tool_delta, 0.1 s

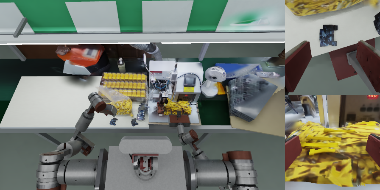R 250 1244 597, 1 38 93, 100 0 -1, 83. L -258 1174 528, 16 99 5, 95 -14 -27, 54. Camera 1302, -1 86 51, 100 2 0

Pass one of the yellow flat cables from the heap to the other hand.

R501501502500500500501 L498499502500500500499
